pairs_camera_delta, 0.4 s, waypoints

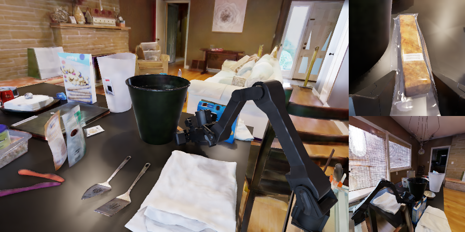R 56 93 937, -44 9 89, 88 -15 45, 35. Camera 476, 4 -91 -41

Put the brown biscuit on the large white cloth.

position x=+0 y=+2 z=+0 rotation rx=-0.3 ry=+0.1 rz=+0.1 grip=-21
